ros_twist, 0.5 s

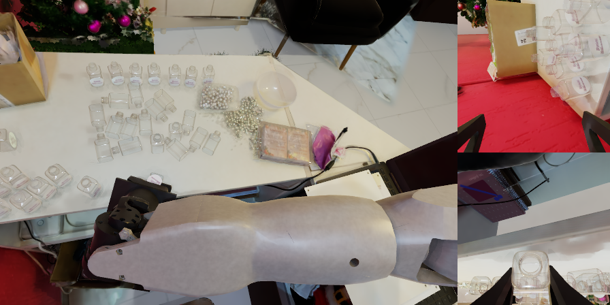R 480 -71 24, 52 -27 -81, 46 89 0, 30. L 444 239 114, 93 0 -37, -37 -1 -93, 89. Camera 330 -54 551, 34 -33 -88, -25 -94 25

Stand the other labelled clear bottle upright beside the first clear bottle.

right_twist: {linear: {x: 0.007, y: 0.006, z: 0.046}, angular: {x: 0.12, y: 0.07, z: -0.08}}
right_gripper: {position: 0.025}
left_twist: {linear: {x: 0.000, y: 0.000, z: 0.000}, angular: {x: 0.00, y: 0.00, z: 0.00}}
left_gripper: {position: 0.089}
